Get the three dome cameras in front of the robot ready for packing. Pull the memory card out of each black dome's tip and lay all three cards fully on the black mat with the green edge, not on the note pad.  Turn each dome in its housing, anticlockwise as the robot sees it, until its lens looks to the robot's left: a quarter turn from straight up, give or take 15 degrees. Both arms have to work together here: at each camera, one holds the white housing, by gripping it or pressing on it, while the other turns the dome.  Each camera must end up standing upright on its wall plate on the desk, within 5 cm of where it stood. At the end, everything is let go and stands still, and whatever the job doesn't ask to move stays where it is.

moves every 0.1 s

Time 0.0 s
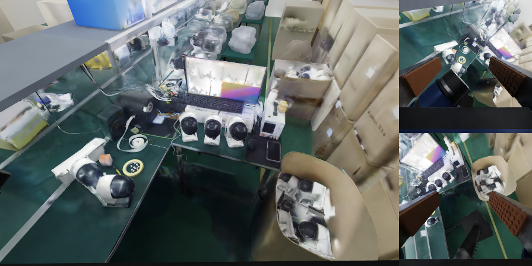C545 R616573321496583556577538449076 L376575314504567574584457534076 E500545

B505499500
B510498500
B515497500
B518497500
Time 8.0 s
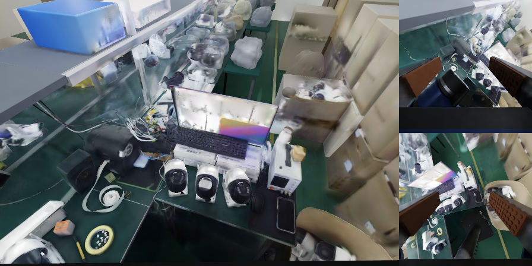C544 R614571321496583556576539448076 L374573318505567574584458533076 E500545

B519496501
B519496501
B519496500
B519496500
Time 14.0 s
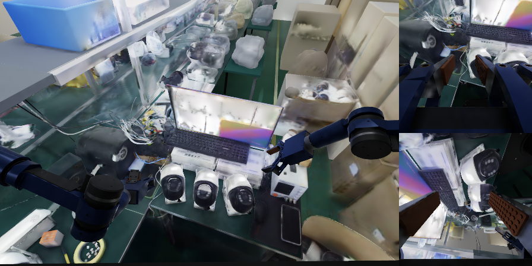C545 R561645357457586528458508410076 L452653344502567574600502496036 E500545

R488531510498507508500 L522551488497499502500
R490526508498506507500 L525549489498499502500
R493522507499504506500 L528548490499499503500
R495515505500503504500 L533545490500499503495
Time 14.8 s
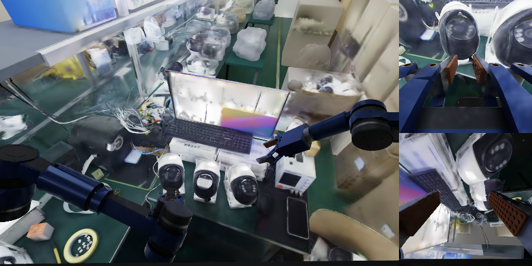C545 R558638360451582530448501414076 L479669338494567574600509499027 E500545

L531517491502500501500
L521509494
L515507498
L506503500
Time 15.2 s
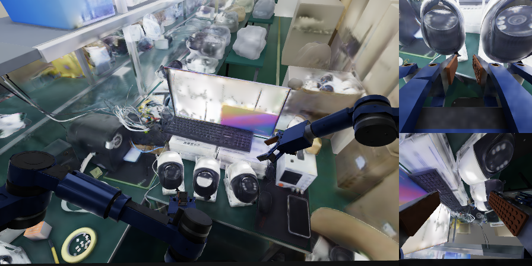C545 R557634362451582530449501414076 L486668337492566575599511501027 E500545

R500497500 L502501499
R500497500
hold
hold
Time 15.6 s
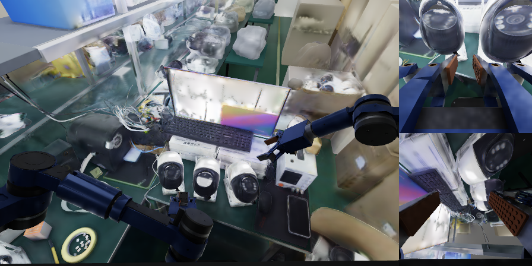C545 R557634362451582530449501414076 L486668337493566575599510501027 E500545

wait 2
L498503503495490499500
L496506506490481497500
L497504509489480497500
L497504509489480497500
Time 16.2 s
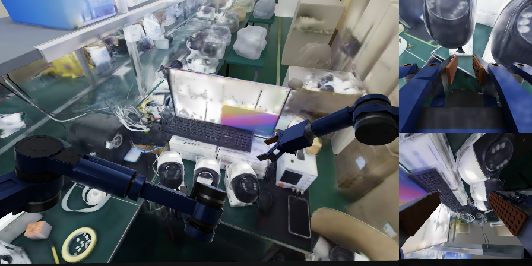C545 R557633362451582530449501414076 L484671339478577560597509524027 E500545

L497504509489479496500
L496505508488479496500
L495506510489481497500
L494507512491483497500
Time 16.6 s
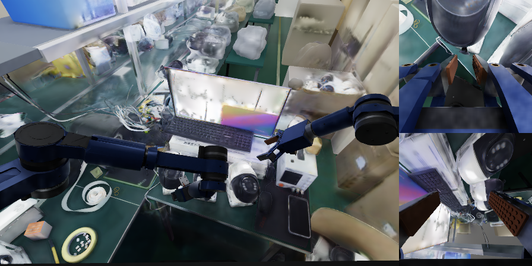C545 R557633362451582530449501414076 L482673342467587538586510550027 E500545

L494507511495490499500
L494507511499497500500
L497505505
L499502500
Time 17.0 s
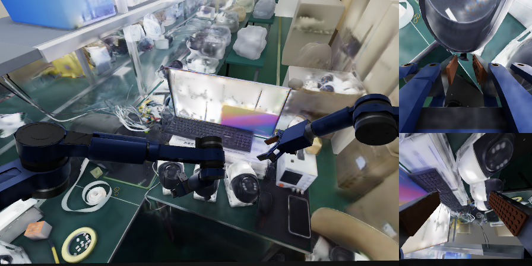C545 R557633362451582530449501414076 L481675345466588534583511554027 E500545

hold
hold
L500500500500500500480
L500500500500500500480
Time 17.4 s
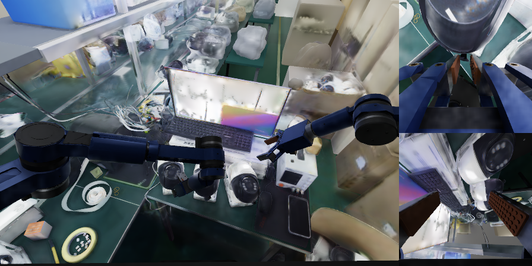C545 R557633362451582530449501414076 L480675345466588534583511555014 E500545

L500500500500500500489
hold
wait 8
L503503495
L505505491
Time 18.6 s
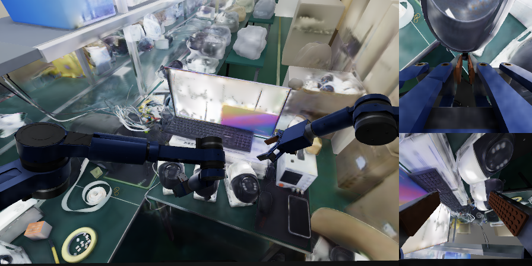C545 R557633362451582530449501414076 L481676344466588534583511554010 E500545

L494492487498503499500
L483479485497506498500
L465467494497508497500
L454460500496509497500
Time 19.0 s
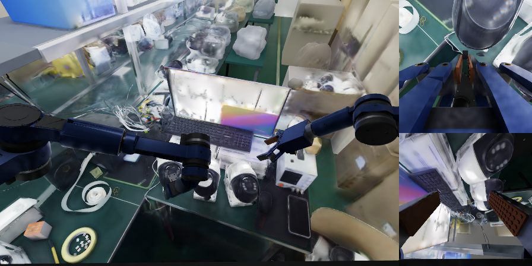C545 R557633362451582530449501414076 L472666338473590533589510545010 E500545

L445475515495510497500
L443493526495512496500
L443510534495510496500
L446521536496509496500
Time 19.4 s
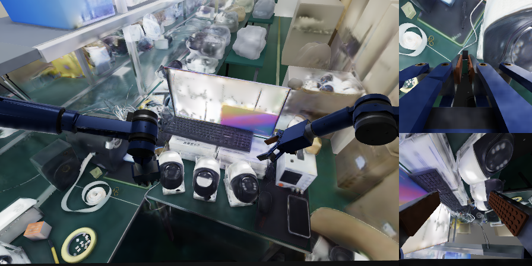C545 R557633362451582530449501414076 L450665349484594530596507527010 E500545

L447526537496508497500
L448526536495509497500
L449526536495509497500
L447526536495508497500
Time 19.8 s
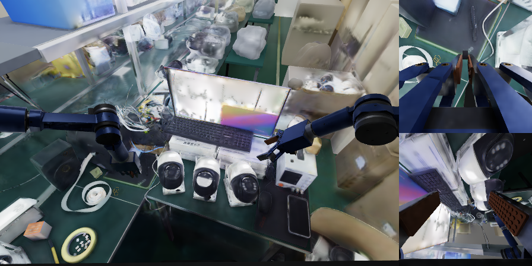C545 R557633362451582530449501414076 L430676364494597525599503511010 E500545

L451528534496507497500
L455530533496506497500
L469534523497504499500
L480538516
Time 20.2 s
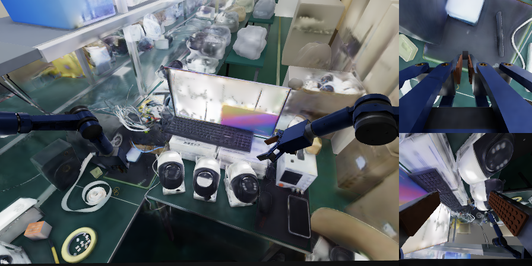C545 R557633362451582530449501414076 L414689377498598521600501503010 E500545

L494533506
L497525501
L500513499
L500504499
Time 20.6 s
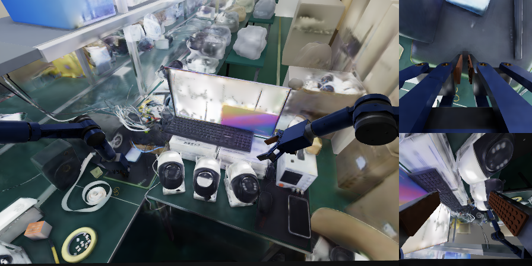C545 R557633362451582530449501414076 L413697377499598520600501503010 E500545

hold
hold
hold
L500500500500500499515
L500501500500500499515
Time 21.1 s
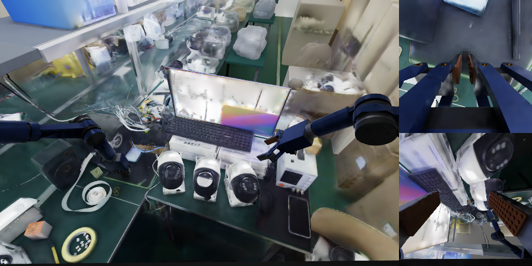C545 R557633362451582530449501414076 L413697377499598521600500503016 E500545

L500501500500500500512
hold
hold
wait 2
L501484497501499500500
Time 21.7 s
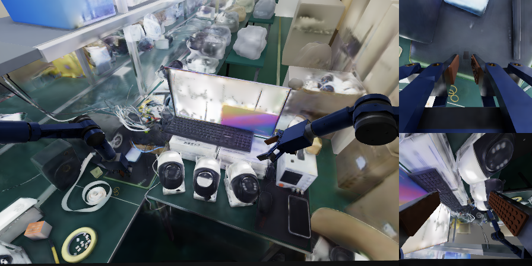C545 R557633362451582530449501414076 L413696377499598521600500503022 E500545

L502468495
L509458490504498500500
L516456484506496500500
L529463476506497500500
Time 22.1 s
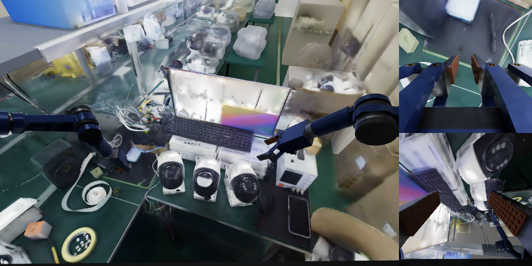C545 R557633362451582530449501414076 L418680371498596526600500509023 E500545

L539470471505497500500
L547475466505498500500
L549477465505498500500
L550477465505498500500
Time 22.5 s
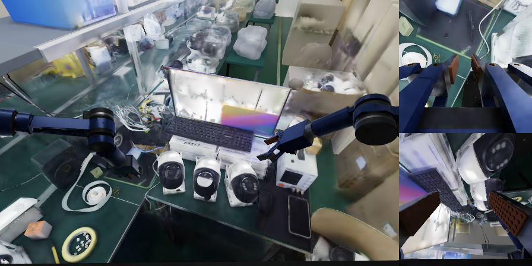C545 R557633362451582530449501414076 L437669357495594533599500515023 E500545

L550477465505498500500
L551478465505498500500
L551479465505498500500
L555482468505498500500
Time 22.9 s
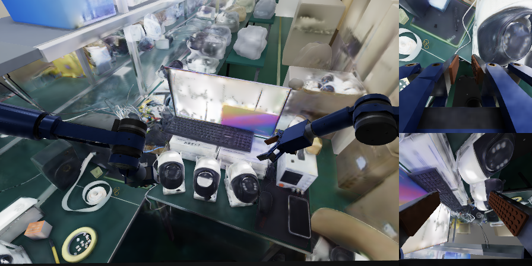C545 R557633362451582530449501414076 L457660343493592539598499520023 E500545

L557486471505498500500
L561491476505498501500
L563496480505498501500
L564501482505498500500
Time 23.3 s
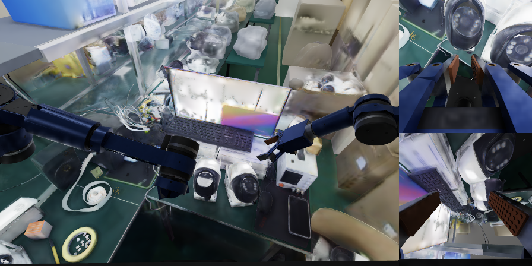C545 R557633362451582530449501414076 L482657335490588546597499524023 E500545

L563504483505497500500
L560511484505497500500
L557517485505497500500
L544521487504498500500
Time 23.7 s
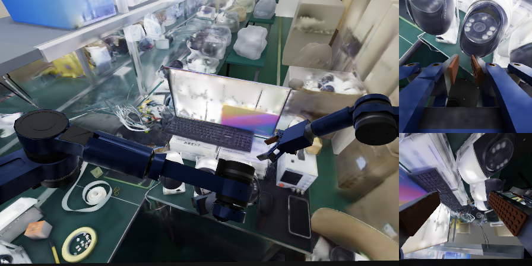C545 R557633362451582530449501414076 L506662330487584552596497529023 E500545

L533522488503499500500
L521516492
L513510493500499500500
L505504497
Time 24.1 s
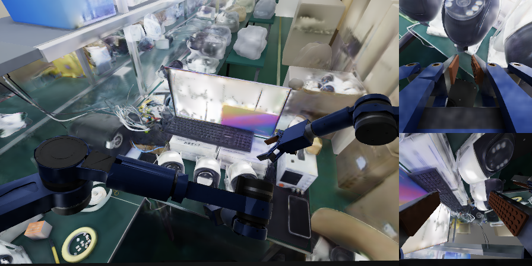C545 R557633362451582530449501414076 L514667328486583554595496531023 E500545

L502501498
hold
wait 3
L498508508496501499500
L496515516491501497500
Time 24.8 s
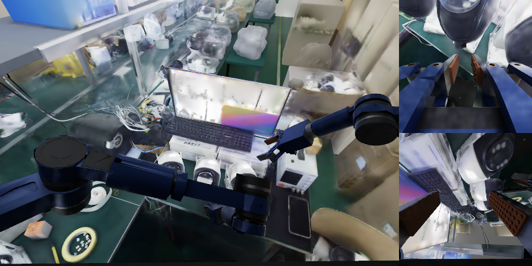C545 R557633362451582530449501414076 L514669329488586550595496530023 E500545

L494512518493500498500
L494509514497500499500
L496507510
L497506510
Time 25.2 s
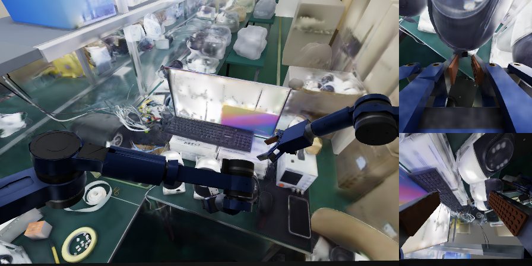C545 R557633362451582530449501414076 L512673335490588546595496530023 E500545

L498504506
L499501501
hold
hold
hold
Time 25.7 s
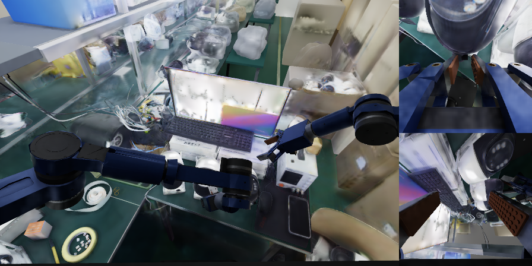C545 R557633362451582530449501414076 L512674336489588546595496530023 E500545

L500501500500500500484
L500501500500500500484
L500500500500500500490
hold
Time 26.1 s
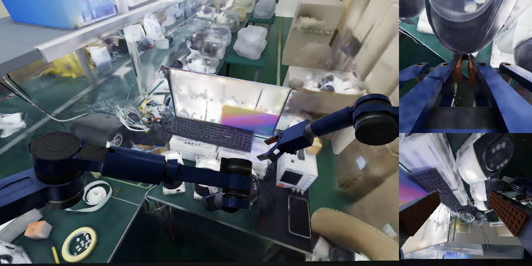C545 R557633362451582530449501414076 L512674336489588546595496530010 E500545

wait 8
L501502495
L503503490
L494490487499501500500
L484478487497502500500
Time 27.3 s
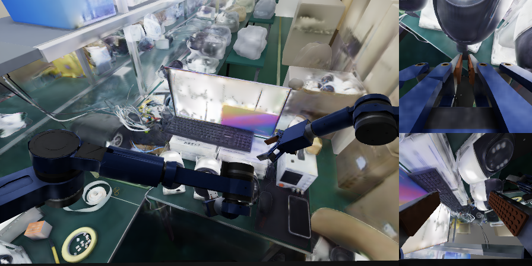C545 R557633362451582530449501414076 L511672330490589544596496528010 E500545

L468467499497503500500
L455461507496504500500
L445471515496504500500
L440484517496504500500
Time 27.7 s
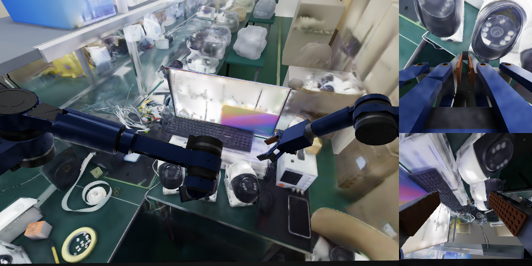C545 R557633362451582530449501414076 L491659333493591540597498523010 E500545

L437495517496504500500
L436500518496503500500
L438507523496503500500
L440513527496504500500
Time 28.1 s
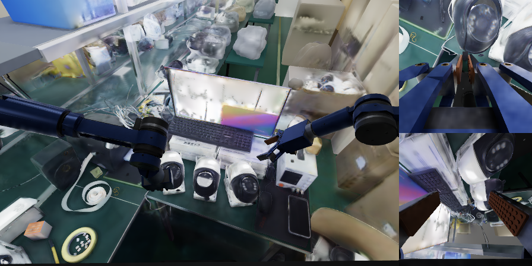C545 R557633362451582530449501414076 L466660340496594534599499515010 E500545

L444520532495503500500
L448524535495503500500
L450527537496502500500
L451528537496502501500
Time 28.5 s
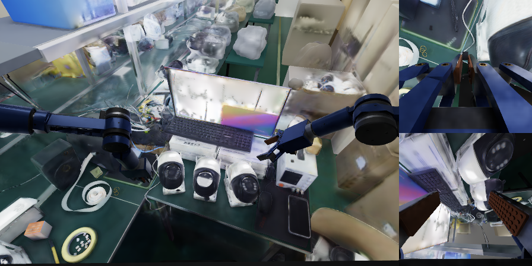C545 R557633362451582530449501414076 L445670355498596528600500509010 E500545

L452528537495503501500
L453528537495503500500
L456529534496502500500
L460530531497502500500
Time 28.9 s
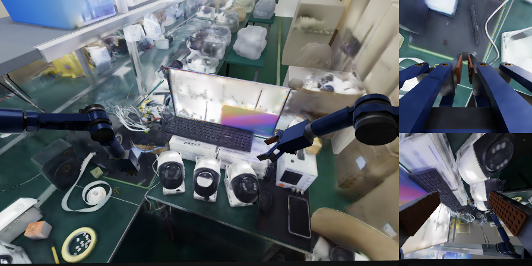C545 R557633362451582530449501414076 L427682370499598522600500503010 E500545

L472535523
L482538515
L493532505
L498524501
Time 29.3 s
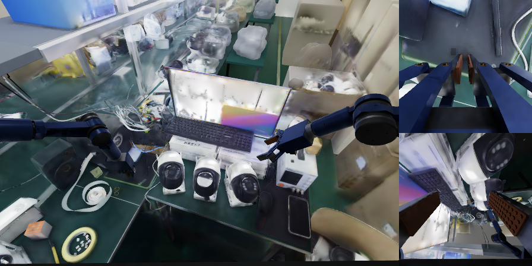C545 R557633362451582530449501414076 L420695376499598521600500503010 E500545

L500512500
L500504499
hold
hold
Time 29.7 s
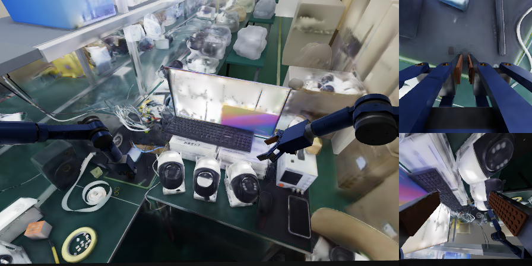C545 R557633362451582530449501414076 L420697375499598521600500503010 E500545

R481504504 L500500500499500500515
R463508508 L500500500499500500515
R453509507500499501500 L501485498501497500526
R452508508501499502500 L502470496502494499517
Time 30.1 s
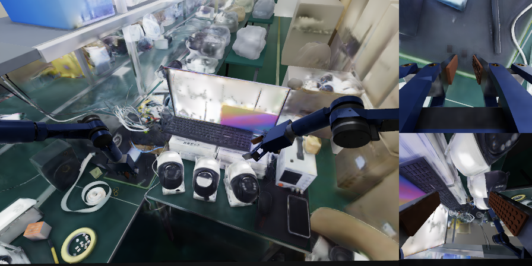C545 R542636365450581531449501414076 L421693374499598521600499506031 E500545

R451509509 L506459493503490498538
R451509509501499502500 L508455489503486498529
R449508509 L519459480504485498529
R450508508501499502500 L528464473505484497514
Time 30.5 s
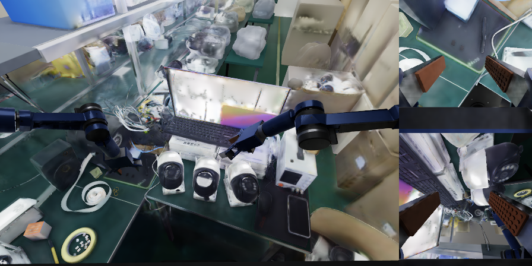C545 R522640370448580531449501414076 L427676367497596526596495529070 E500545

R449508509501499503500 L537471467504485497508
R450509509501500503500 L540475465504485498500
R450508508 L543476463504486498500
R450508508501499502500 L543476463504486497500
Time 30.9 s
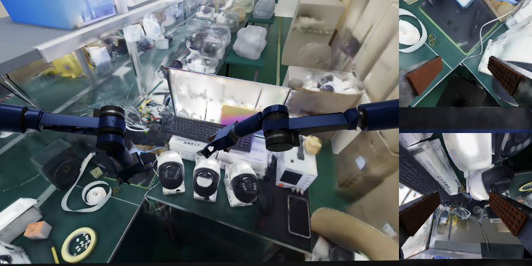C545 R502643374446577533448500414076 L443665353493595531585489551074 E500545

R453508508 L543477464503486497500
R457508507501499502500 L544478464503486498500
R460508506 L550485474504484498500
R464508505 L556492483505482497500
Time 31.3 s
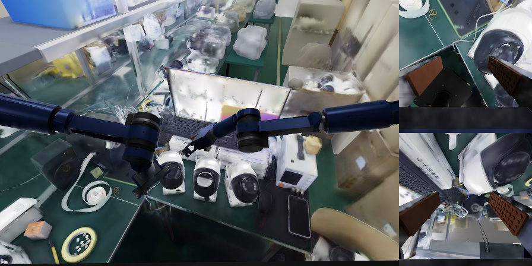C545 R485646378444576534449500414076 L462658341488593535568482571074 E500545

R469508504 L554504500504483497500
R473508504 L550514514503486498500
R479507503 L538515516503488499500
R483506502 L530513512502491499500
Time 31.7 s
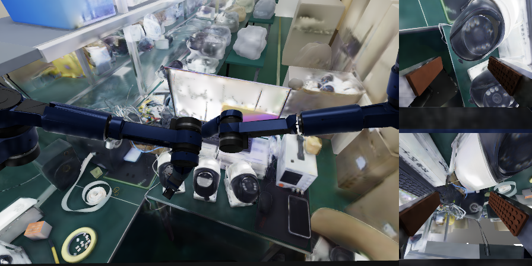C545 R475649380444576533449500414076 L481662347484591537552476582074 E500545

R488504501 L519509509501494499500
R492502500 L511506504500497500500
R497501500 L505503501
hold
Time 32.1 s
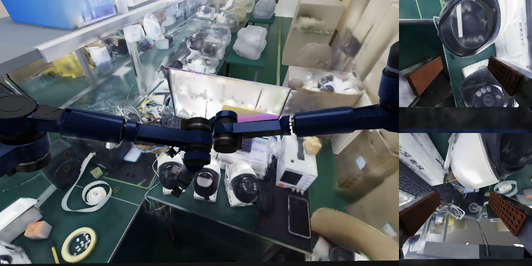C545 R472650380444576533449500414076 L485664349482591537548475584074 E500545

hold
hold
hold
R500504499501501500495 L494503503
R501507499501501500495 L489506506
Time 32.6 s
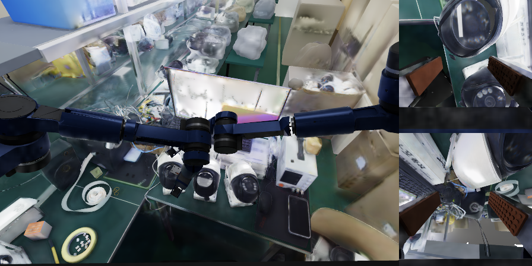C545 R472650381444575535448501414074 L484665349482591537548475584074 E500545

R502510497500500500495 L488507507499501500500
R501509498500500500495 L488507507
R501506499500500500495 L492504504
R500502499500500500495 L497502501
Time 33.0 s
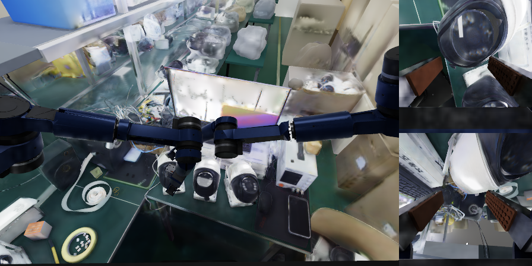C545 R473653379444575534449501414067 L480667352483591536549476584074 E500545

R500500499500500500495
R500500500500500500495
R500500500500500500495
R500501500500500500495
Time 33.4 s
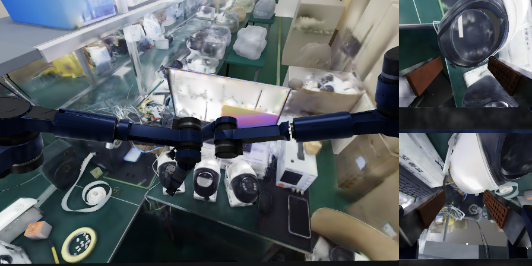C545 R473653380444575535449501414061 L480667352483592536549476584074 E500545

R500501500500500500495
R500500500500500500495
R500500500500500500495
R500500500500500500495
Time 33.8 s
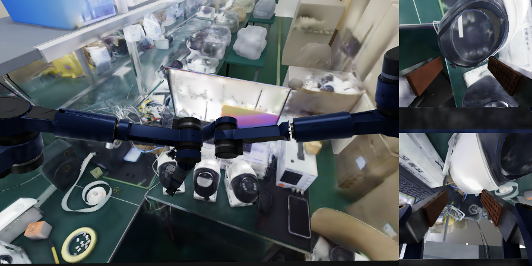C545 R473653380444575535449501414055 L480667352483592536549476584074 E500545

R500500500500500500495
R500500500500500500495
R500500500500500500495
R500501500500500500495
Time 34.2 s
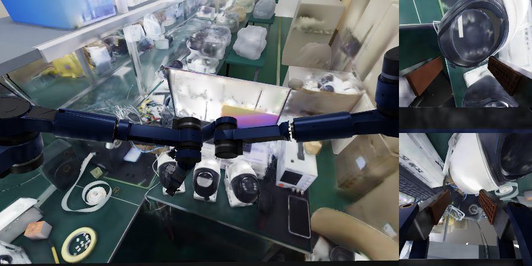C545 R473653380444575535449501414048 L480667352483592536549476584074 E500545

R500500500500500500495
R500500500500500500495
R500500500500500500495
R500500500500500500495
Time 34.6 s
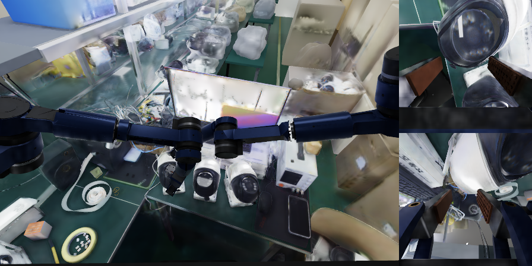C545 R473653380444575535449501414042 L480667352483592536549476584074 E500545

R500501500500500500495
R500501500500500500495
hold
hold
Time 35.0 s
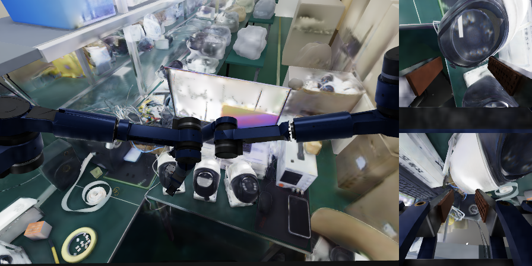C545 R473653380444575535449501414037 L480667352483592536549476584074 E500545

hold
hold
L500500500499500500495
L500500500499500500495
L500500500500500500493
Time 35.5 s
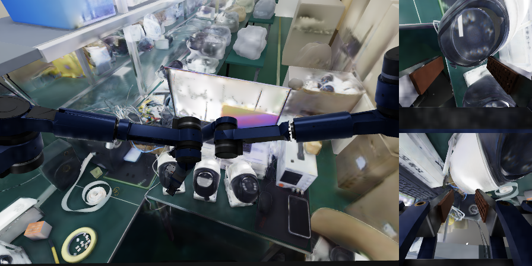C545 R473653379444575535449501414037 L480667351483592536549476584071 E500545

L500500500500500500493
L500500500500500500493
L500500500500500500493
L500500500500500500493
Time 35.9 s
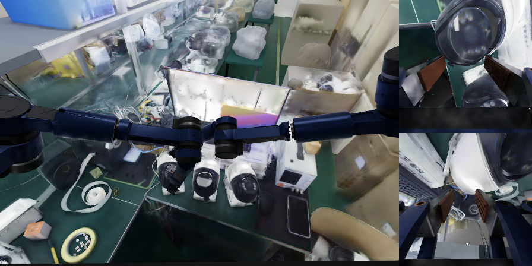C545 R473653380444575535449501414037 L481667352483592537550476583064 E500545

L500500500500500500493
L500501499499500500493
L500501499499500500493
L500500500500500500493
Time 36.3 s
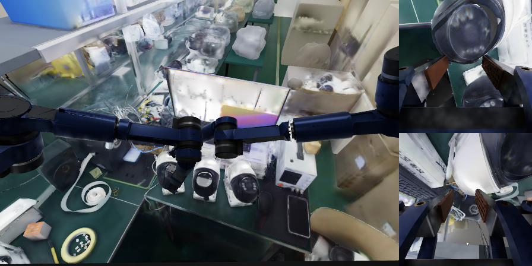C545 R473653379444575535449501414037 L481667352483592536550476583057 E500545

L500500500500500500493
L500500500500499500493
L500500500500499500494
hold
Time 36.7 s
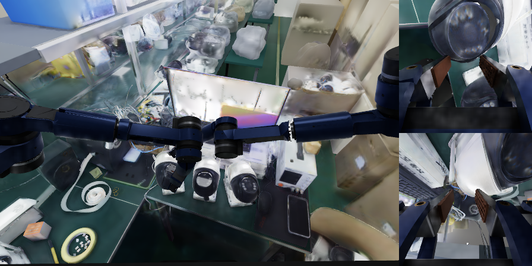C545 R473653379444575535449501414037 L480667352483592536549476584050 E500545

hold
hold
hold
L499499500505498500500
L498498501510496500500
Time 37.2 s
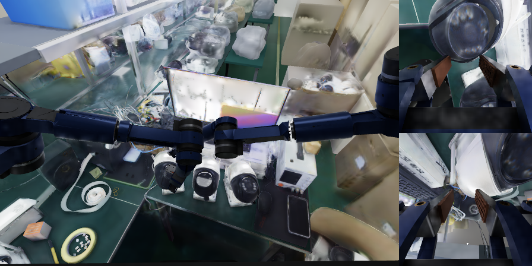C545 R473653379444575535449501414037 L480666352482590540546472584049 E500545

L498498500511496500500
L498498499510495499500
L498498499509495498500
L498498499508495497500
